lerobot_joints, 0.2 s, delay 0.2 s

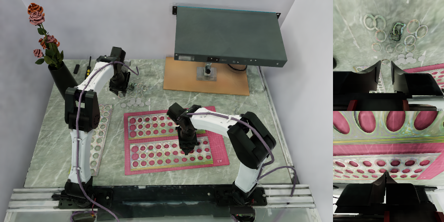R joints 43 103 63 -50 0 38, 190 -101 20, 0 0 -100, 7 -100 0, 0. L joints -12 134 117 -56 -1 -2, 486 204 46, 30 -4 -95, -17 -99 -1, 30. Camera -170 6 949, 52 -2 -85, -2 -100 1
{"right_j1.pos": 42.6, "right_j2.pos": 102.8, "right_j3.pos": 62.8, "right_j4.pos": -50.1, "right_j5.pos": -0.3, "right_j6.pos": 38.1, "right_grip.pos": 0, "left_j1.pos": -12.1, "left_j2.pos": 134.4, "left_j3.pos": 117.1, "left_j4.pos": -55.6, "left_j5.pos": -1.1, "left_j6.pos": -2.0, "left_grip.pos": 35}

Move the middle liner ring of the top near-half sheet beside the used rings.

{"right_j1.pos": 42.4, "right_j2.pos": 102.7, "right_j3.pos": 61.7, "right_j4.pos": -50.0, "right_j5.pos": -0.1, "right_j6.pos": 37.9, "right_grip.pos": 0, "left_j1.pos": -10.9, "left_j2.pos": 137.6, "left_j3.pos": 120.5, "left_j4.pos": -51.4, "left_j5.pos": -0.5, "left_j6.pos": -0.4, "left_grip.pos": 23}
